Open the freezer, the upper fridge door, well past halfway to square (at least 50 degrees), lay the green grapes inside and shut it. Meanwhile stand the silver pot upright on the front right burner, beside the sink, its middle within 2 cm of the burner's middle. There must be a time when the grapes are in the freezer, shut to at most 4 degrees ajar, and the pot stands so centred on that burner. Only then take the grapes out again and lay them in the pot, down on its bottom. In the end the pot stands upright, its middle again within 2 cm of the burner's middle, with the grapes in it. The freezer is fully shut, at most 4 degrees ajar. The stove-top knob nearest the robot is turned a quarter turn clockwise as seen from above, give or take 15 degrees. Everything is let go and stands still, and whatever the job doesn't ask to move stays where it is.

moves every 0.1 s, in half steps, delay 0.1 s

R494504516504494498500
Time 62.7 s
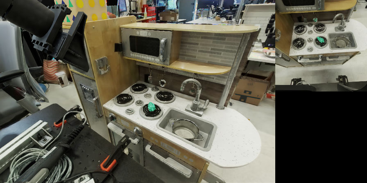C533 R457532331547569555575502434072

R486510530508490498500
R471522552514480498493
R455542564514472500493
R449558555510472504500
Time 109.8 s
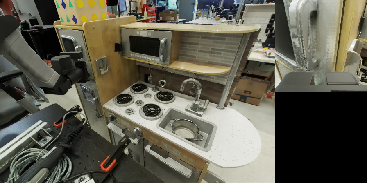C533 R427577417511511599599500489000

R508478510
R504488504
R502492502
R502494502
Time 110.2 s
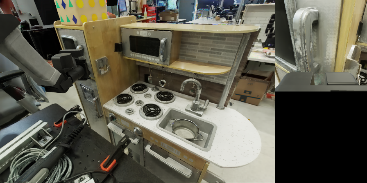C533 R428575418511509599599500489000

R502494502
R502494500
R502496500
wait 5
R500498480
R502498462
R507508432496498500514
R511512410490496500507
R509500414492494498500
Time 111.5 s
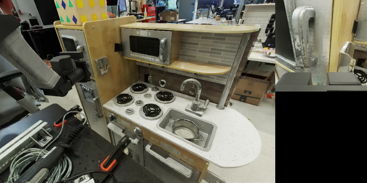C533 R431577410513511599599500487011

R521500430488488496510
R533512440482482496520
R543524442478478496507
R545532444474476494517
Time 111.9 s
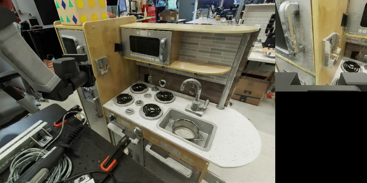C533 R440579401511519598599500489021

R541534450474472494519
R538526460476470492510
R522498482488472490500
R528494492492472490506
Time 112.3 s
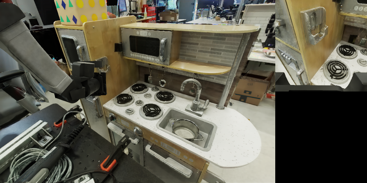C533 R450588392504536593600500496040

R534508492486472492508
R548522487482472492505
R538522488488478490500
R532544492486476492505
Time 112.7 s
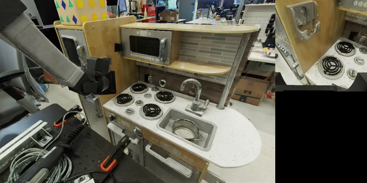C533 R460588390497543590600498504048

R528566498480476496505
R540574502478474496500
R532556500486480494500
R532552510490480492500
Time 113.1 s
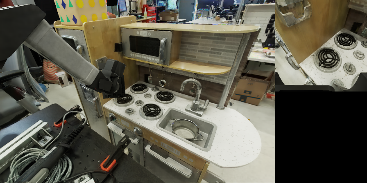C533 R467598390490554584599500512052

R530558520488480496500
R530568526488482496500
R522562516490484496500
R516556510492486498500
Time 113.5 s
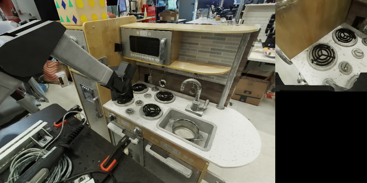C533 R473605394486559579598499518052

R514546512492488498500
R510542512494488498500
R506540508494490500500
R502538504494490500500
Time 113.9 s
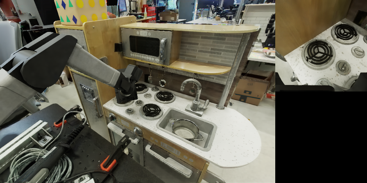C533 R477609397485562577598498521052

R500538500494492502500
R496532498496492502500
R494532498496492502500
R494532498496492502500
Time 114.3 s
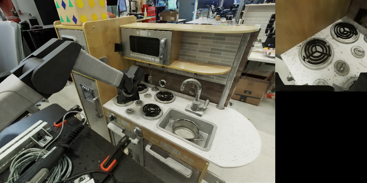C533 R479611398484563576598498522052

R496534500494492502500
R494534498494492502500
R492530496496494502500
R490528492498494502500
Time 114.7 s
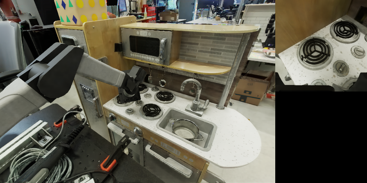C533 R480613399483564575597498523052

R488526492498496504500
R488526492496496504500
R486526492496496504500
R486524492498494504500
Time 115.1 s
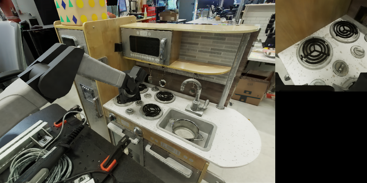C533 R480613399483564575597498523052

R486522494498496504500
R490516494
R492510496
R494504496
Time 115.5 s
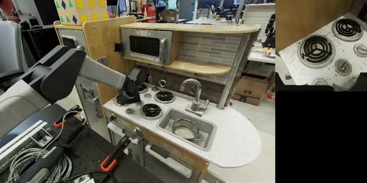C533 R479615398481564574597499525052

R496504496
R496504496
R496504496
R496504496
R496504496
R496504496
hold
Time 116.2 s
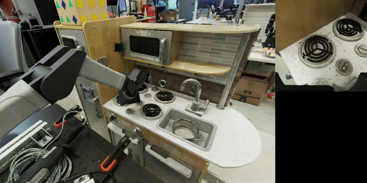C533 R479616398481564574597500525052

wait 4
R502496502
R502496502
hold
R502496502
hold
R502504502
R502512502
R502526502
R502536500
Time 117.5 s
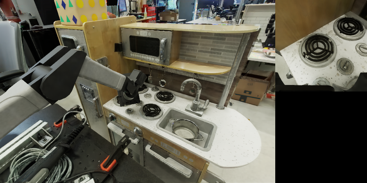C533 R478617397481564574597500525052

R502534500
R504532500
R506524504
R508522506
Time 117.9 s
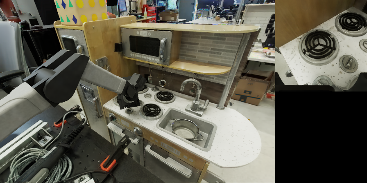C533 R478622396480565573597502525052

R510518508
R512516508
R512514510
R514510512504500496500
